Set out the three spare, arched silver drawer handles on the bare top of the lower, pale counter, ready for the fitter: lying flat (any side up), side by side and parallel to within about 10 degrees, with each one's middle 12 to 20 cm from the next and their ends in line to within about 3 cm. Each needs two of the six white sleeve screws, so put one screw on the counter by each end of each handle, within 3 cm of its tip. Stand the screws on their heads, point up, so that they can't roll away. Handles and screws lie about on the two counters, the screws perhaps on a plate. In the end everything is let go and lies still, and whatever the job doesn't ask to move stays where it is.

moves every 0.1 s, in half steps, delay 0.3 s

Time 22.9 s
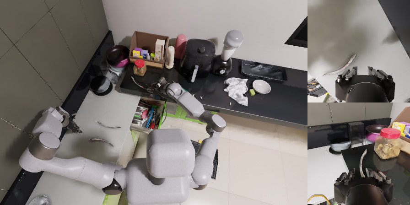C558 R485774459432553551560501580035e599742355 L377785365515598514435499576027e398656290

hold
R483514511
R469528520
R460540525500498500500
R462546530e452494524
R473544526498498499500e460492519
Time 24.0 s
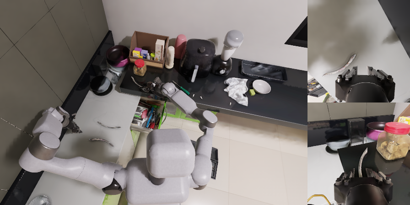C558 R474785466430552549558501581035e588741361 L377785365515598514435499576027e398656290

R500504500501500498477
R500504500501500498491
R500504500500500500491
R501504498500500500491
R501502498e502492501
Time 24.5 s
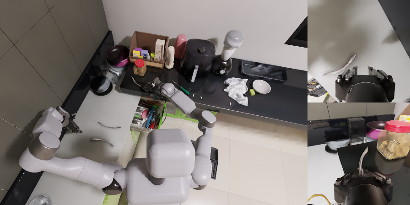C558 R474786466431552549558500581009e587742361 L377785365515598514435499576027e398656290

R502502501e501492503
R502504501
R501502498
hold
R506478496
R509454493500498500491
R492448465504490501491
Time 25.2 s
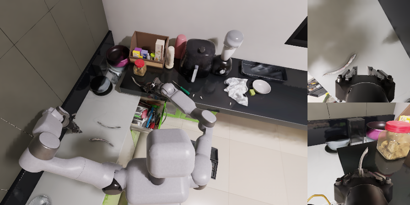C558 R474786466431552550558500581009e587741361 L377785365515598514435499576027e398656290

R472454433505484504491
R449492405504478506491
R436522395504476506491
R422540397502474505491
R417534405503474503491
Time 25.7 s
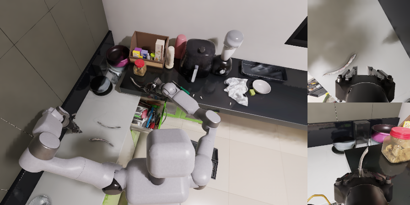C558 R473780457427552545552499585009e592739360 L377785365515598514435499576027e398656290

R411532416501474503491
R405534420499474502491
R404538432500478500491
R403540441499478497491
R403546447497480497491
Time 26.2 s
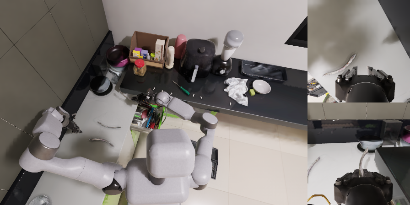C558 R450791430417549526529499596009e586745360 L377785365515598514435499576027e398656290

R408550455498484495491
R438562472499488497491
R466566489500492500491e452538492
R494560504e472534489
R496538505
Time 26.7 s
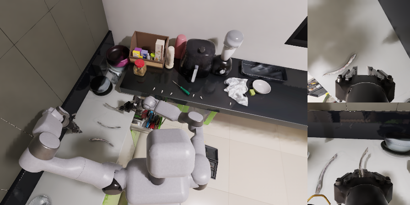C558 R429803417416552512514500599009e571749363 L377785365515598514435499576027e398656290

R496518505
R497514501
R497502501499498502519
R500500500500498500519
R499500502500500500515
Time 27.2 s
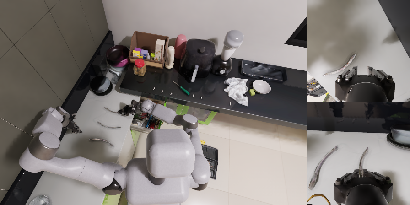C558 R426815416416553510512500599009e564755362 L377785365515598514435499576027e398656290

R497494501502500501505
R499494502
R497494501
R499496502
R499496502
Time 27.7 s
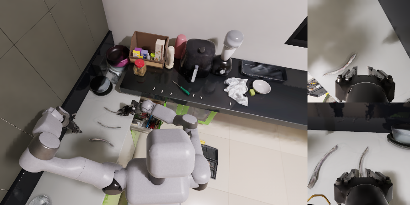C558 R426816416416553509511500599028e564755362 L377785365515598514435499576027e398656290

R499496502
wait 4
R506474500504498500500
R513448499510498497500
R545440507526496484500
R571448506538492474500
R591470508547492469500
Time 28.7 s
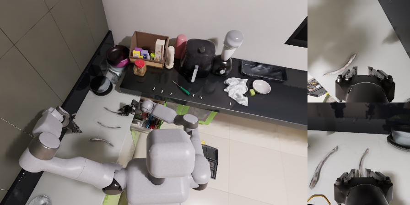C558 R428811417416553511511497599028e568751362 L377785365515598514435499576027e398656290

R598494506549492463500e573450494
R601504501547492462500e566452491
R599498504546490464500
R603496501547486462500
R601494501545484462500
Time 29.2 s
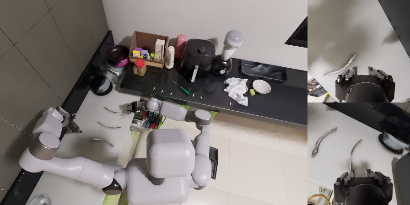C558 R453806422434567533499455589028e584736363 L377785365515598514435499576027e398656290

R598492496542478463500
R599490494541474462500
R599488489537472461495
R594486485533468459495
R594484485531466459494
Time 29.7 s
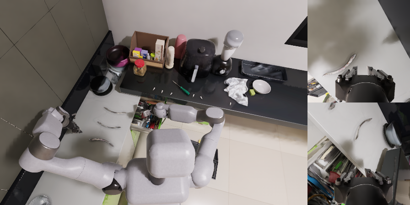C558 R478805424449569551469430564028e597721359 L377785365515598514435499576027e398656290

R596482486531466460500e552452456
R598480485531464460500e559460448
R601480484528466462500
R605474485525464463500
R611472485525464463500
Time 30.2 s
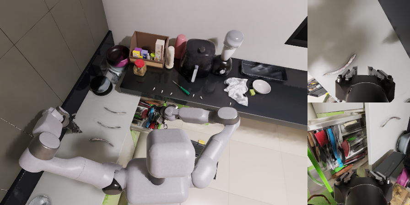C558 R506800422458569560426436521021e612704348 L377785365515598514435499576027e398656290

R620468491525464465500e576488403
R621468487522462466500e581508392
R626466496519466469500
R626464498515470472500
R629462510514476475500
